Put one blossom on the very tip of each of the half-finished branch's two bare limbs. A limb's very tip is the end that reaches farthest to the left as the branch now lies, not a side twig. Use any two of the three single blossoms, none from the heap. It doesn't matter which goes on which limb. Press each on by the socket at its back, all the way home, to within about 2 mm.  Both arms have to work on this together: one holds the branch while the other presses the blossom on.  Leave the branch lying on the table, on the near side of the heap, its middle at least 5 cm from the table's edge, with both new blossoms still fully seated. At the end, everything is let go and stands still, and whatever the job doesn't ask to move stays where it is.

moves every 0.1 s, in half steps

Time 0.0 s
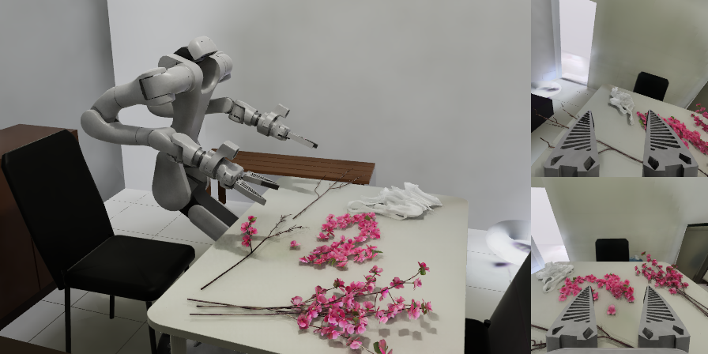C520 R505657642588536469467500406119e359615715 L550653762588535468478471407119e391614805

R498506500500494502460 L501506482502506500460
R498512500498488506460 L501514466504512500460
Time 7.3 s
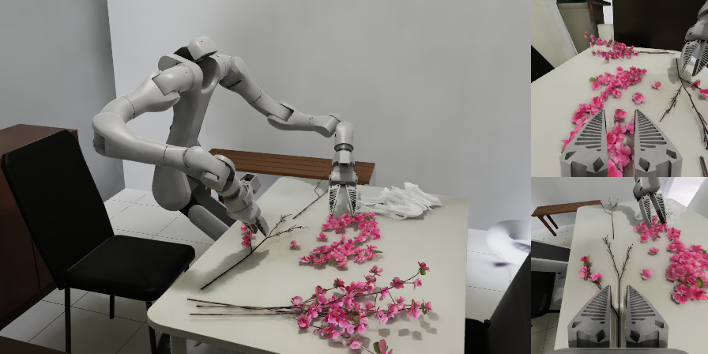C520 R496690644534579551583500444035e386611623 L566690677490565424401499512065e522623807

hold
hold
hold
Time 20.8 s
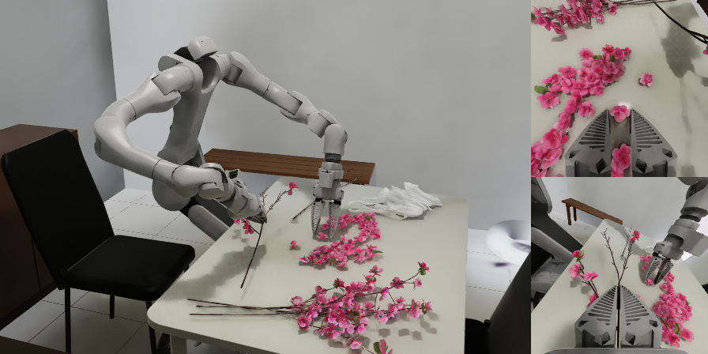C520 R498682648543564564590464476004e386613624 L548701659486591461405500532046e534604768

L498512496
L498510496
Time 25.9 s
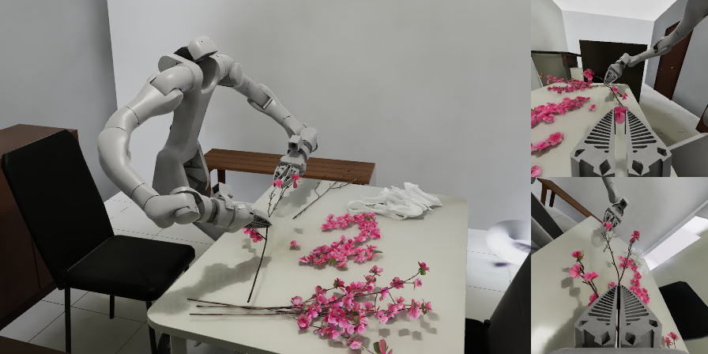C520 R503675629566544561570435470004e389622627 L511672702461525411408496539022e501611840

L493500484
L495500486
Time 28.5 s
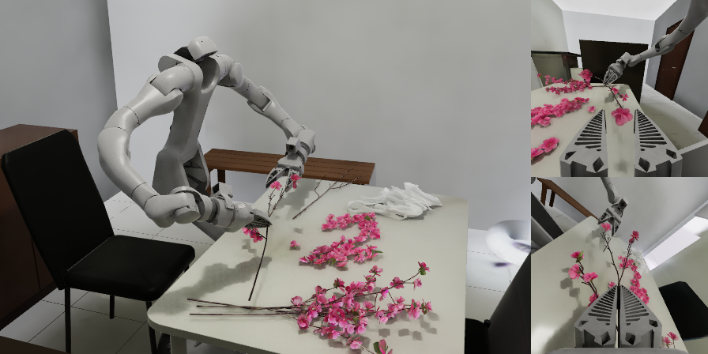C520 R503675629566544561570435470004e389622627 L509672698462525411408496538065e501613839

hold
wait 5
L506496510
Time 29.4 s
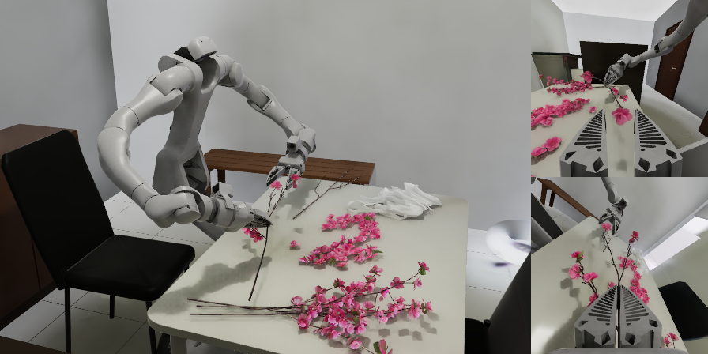C520 R503675629566544561570435470004e389622627 L510671701462524411408496538065e501611840

L527496567
R498506506502504504497 L535498581
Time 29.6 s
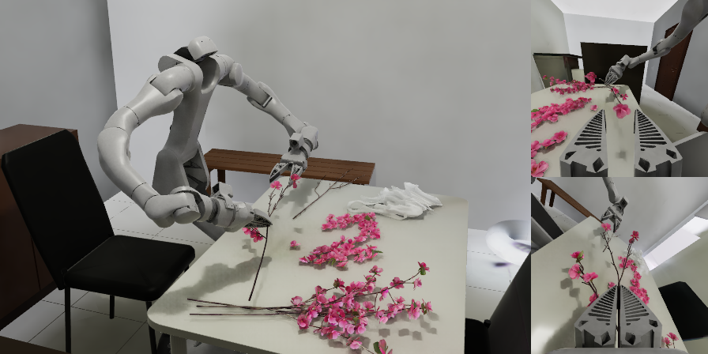C520 R503675629566544561570435470004e389622627 L513670705462524411408496538065e501609842

R496510512502506510497 L537500586
R487520525503508522497 L535504575e489484514
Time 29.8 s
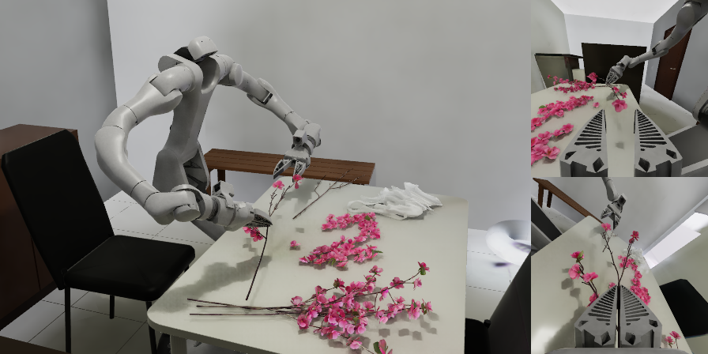C520 R503676631566546559572439467004e386620628 L518669715462525411408497538065e500605844

R480530539505512532497 L531506567e488494510
R476538547505514536497 L516508545
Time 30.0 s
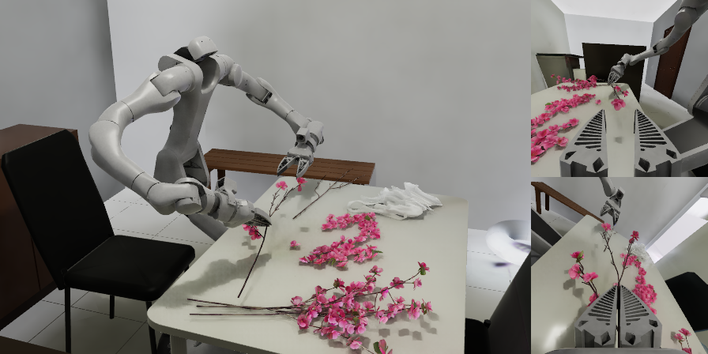C520 R502678635564552557576447463004e381616628 L520669721462525411408497538065e499604844

R472542551507514536497 L509508528
R474540549507512536497 L505504514
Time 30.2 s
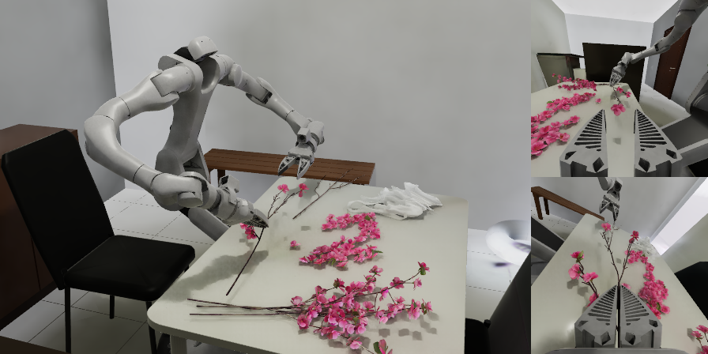C520 R500682639559559555580458458004e377613629 L521670723462525411408496538065e499604845

R478534545507514536497 L502502506
R480528547507514534497
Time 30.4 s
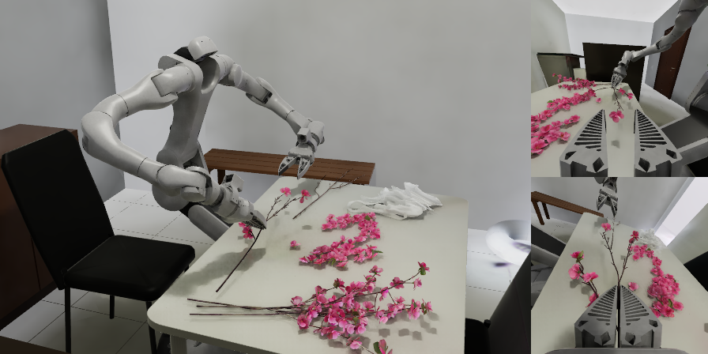C520 R499684642556563553582466455004e376611629 L521670724462525411408496538065e499604845

R478530549507514534497
R482528545507514534497
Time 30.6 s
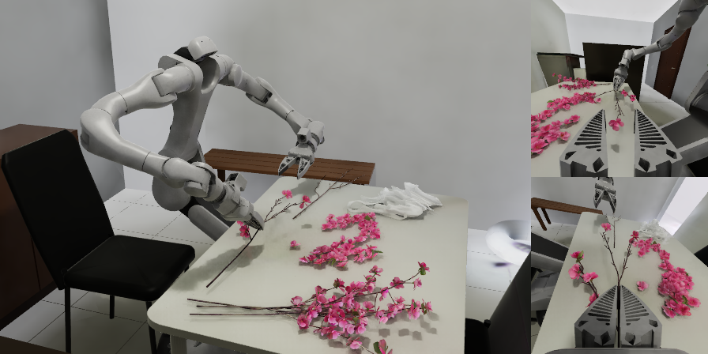C520 R497687647551568552583477450004e375609629 L521670724462525411408496538065e499604845

R484526541505512534497
R487526533503510528497
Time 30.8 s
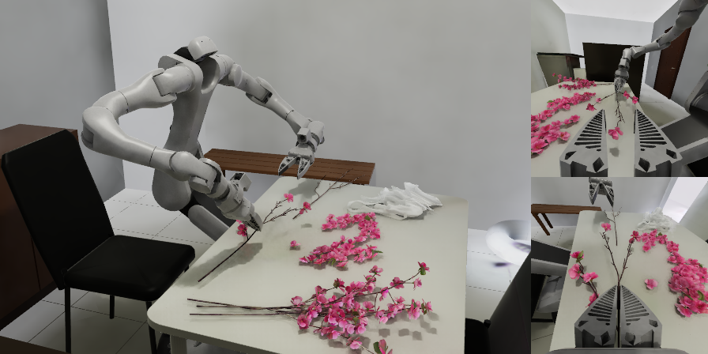C520 R495691652543574551583490445004e377606626 L521670724462525411408496538065e499604845

R491524528503508522497
R495526518502504512497e512510496
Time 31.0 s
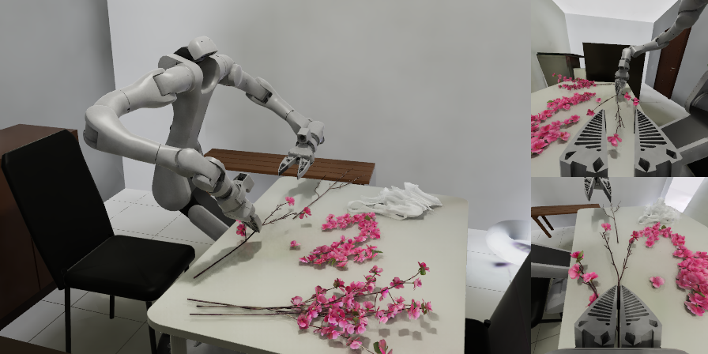C520 R493694655540576551582496442004e378606625 L521670724462525411408496538065e499604845

R498526510e506518504
R508516498
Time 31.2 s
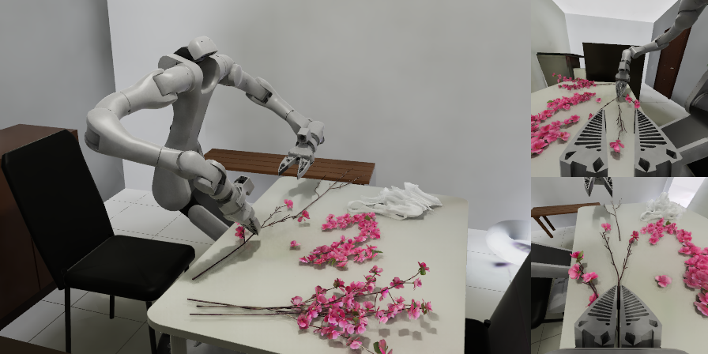C520 R493697656539577551582497442004e379608625 L521670724462525411408496538065e499604845

R506514496
R504508498
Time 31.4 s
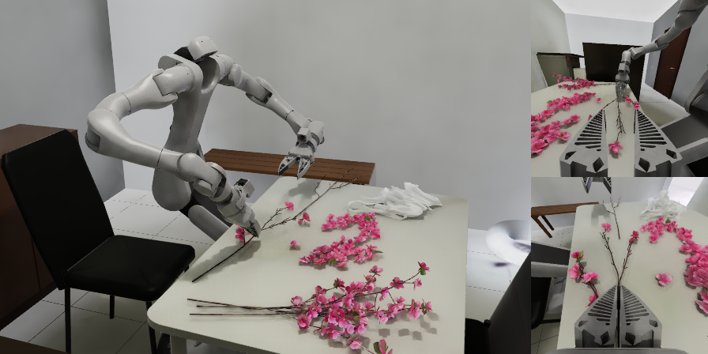C520 R493698656539577551581497442004e379608625 L521670724462525411408496538065e499604845

R504504498
R504500498e500512506
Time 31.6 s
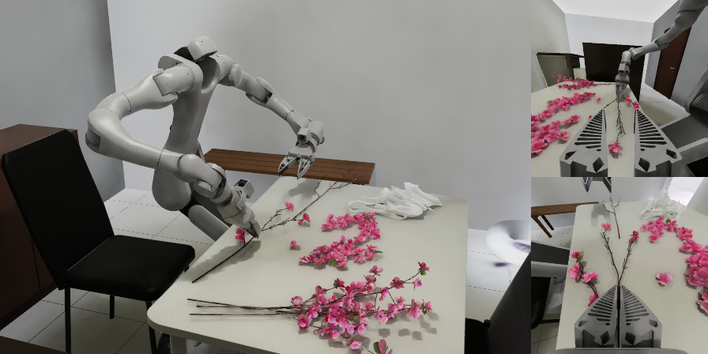C520 R493699656539577551581497442004e379608625 L521670724462525411408496538065e499604845

R504498498e500512506
R506496498
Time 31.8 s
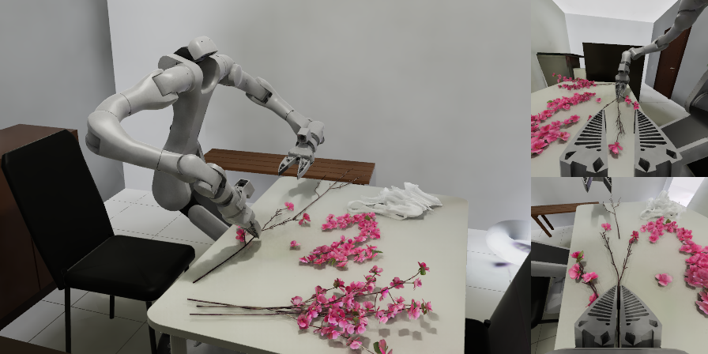C520 R493699656539577551582497442004e379609626 L521670724462525411408496538065e499604845

hold
hold
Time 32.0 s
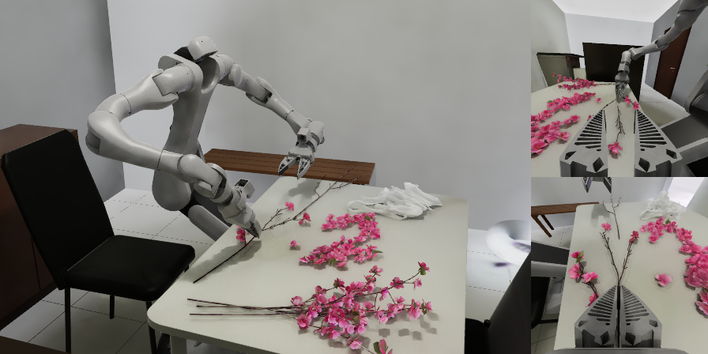C520 R494699656539577551582496442004e379609626 L521670724462525411408496538065e499604845

hold
R500498498500500500529
R500500498500500500529
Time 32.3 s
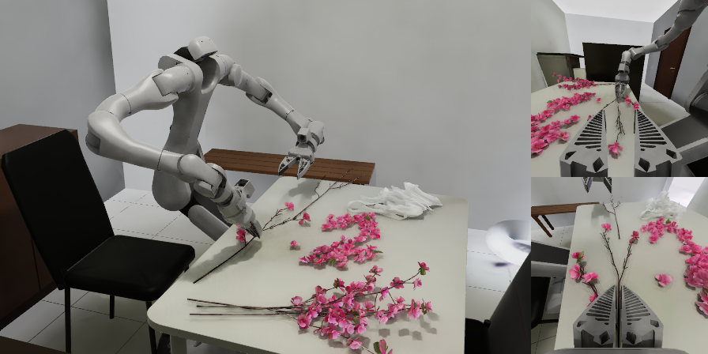C520 R493698656539577551582497442019e379609626 L521670724462525411408496538065e499604845

R500500498500500500522
hold
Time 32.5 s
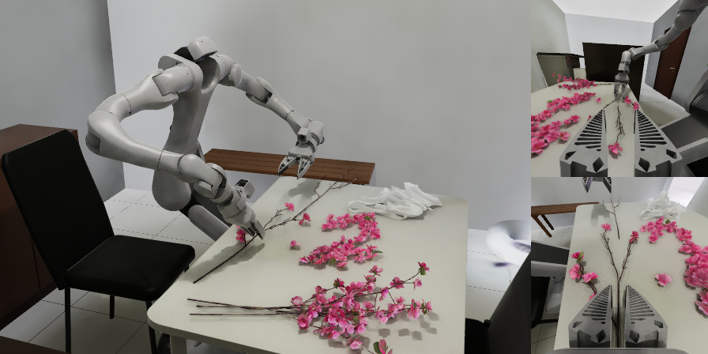C520 R494698655539577551582497442031e379609626 L521670724462525411408496538065e499604845

hold
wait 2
R500496500
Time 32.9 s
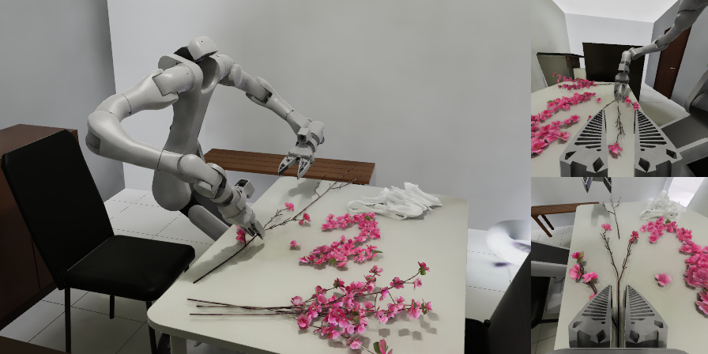C520 R493699655539577551582497442031e379609626 L521670724462525411408496538065e499604845

R500494498
R494478492
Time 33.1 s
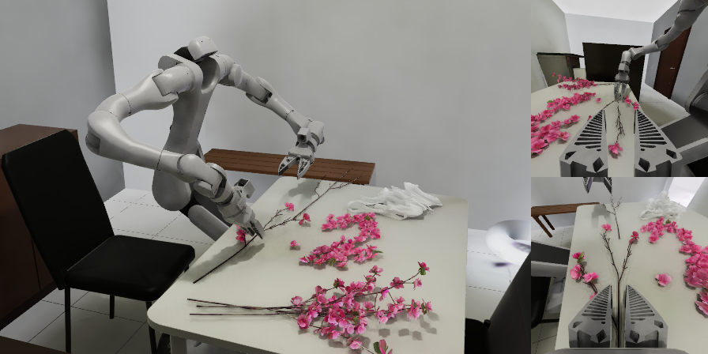C520 R493698655539577551582497442031e379610626 L521670724462525411408496538065e499604845

R491462486
R481448481
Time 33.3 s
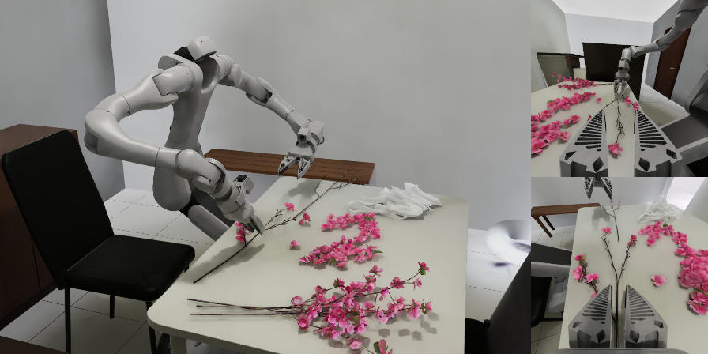C520 R493692653539577551582496443031e378609627 L521670724462525411408496538065e499604845

R475438477e475498517
R477448481
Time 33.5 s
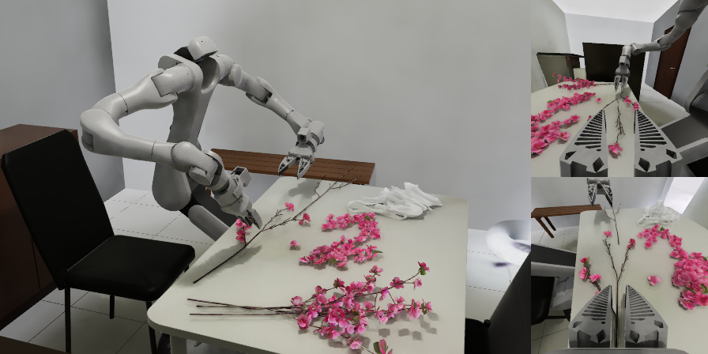C520 R491686651539577551582496443031e376609628 L521670724462525411408496538065e499604845

R483462487
R490482494
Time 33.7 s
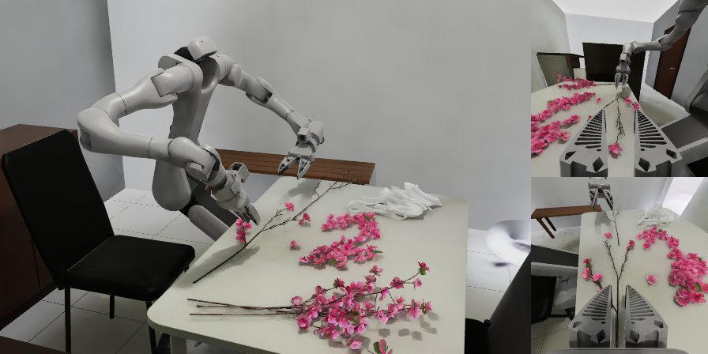C520 R489683649539577551582496443031e375609629 L521670724462525411408496538065e499604845

R494496500
hold
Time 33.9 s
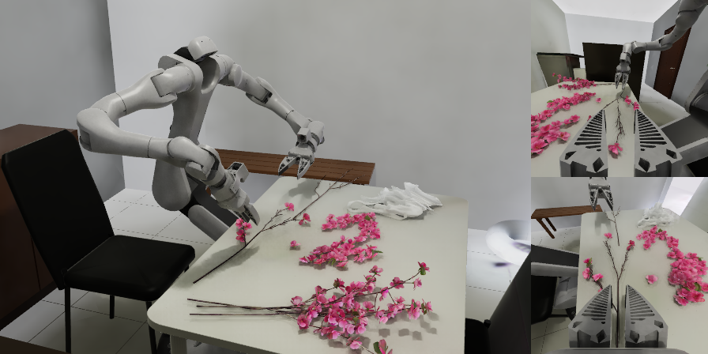C520 R489683649539577551582496443031e374609629 L521670724462525411408496538065e499604845

hold
hold
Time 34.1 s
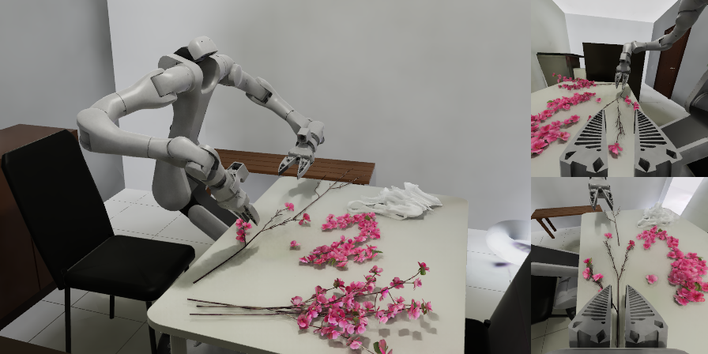C520 R489683649539577551582496442031e374609629 L521670724462525411408496538065e499604845

hold
hold
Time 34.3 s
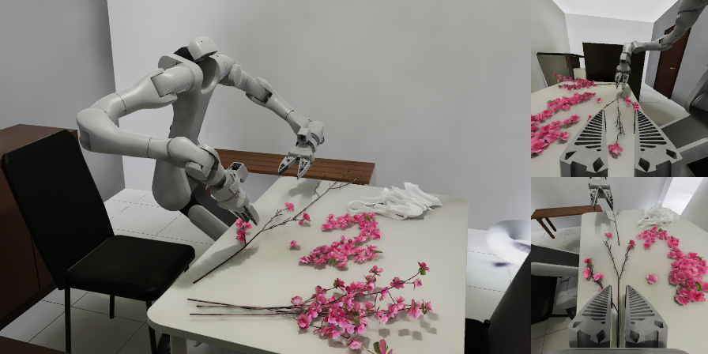C520 R489683649539577551582496442031e374609629 L521670724462525411408496538065e499604845

hold
hold
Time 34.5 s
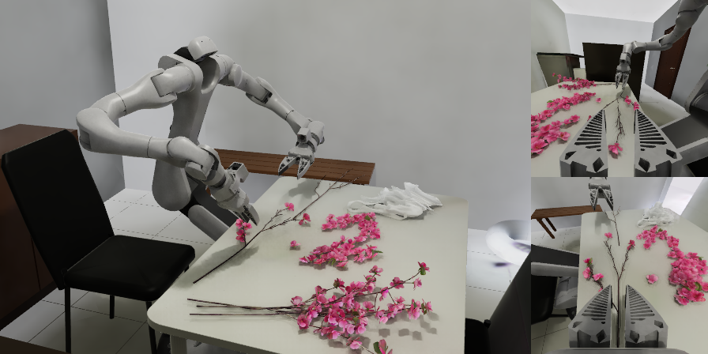C520 R489683649539577551582496442031e374609629 L521670724462525411408496538065e499604845

hold
hold
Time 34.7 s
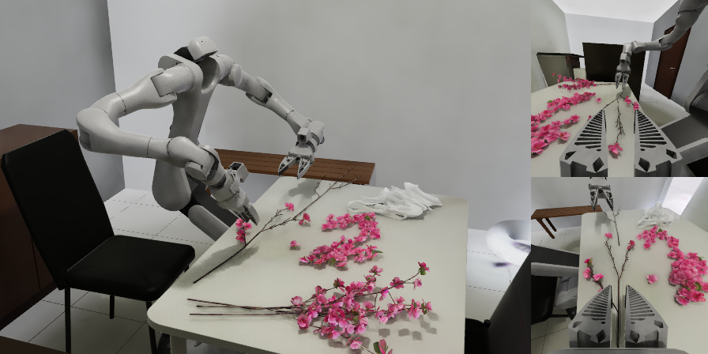C520 R489683649539577551582496442031e374609629 L521670724462525411408496538065e499604845

hold
hold
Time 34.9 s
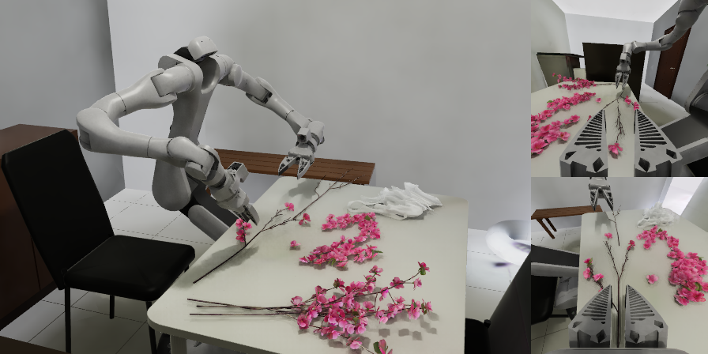C520 R489683649539577551582496442031e374609629 L521670724462525411408496538065e499604845

done
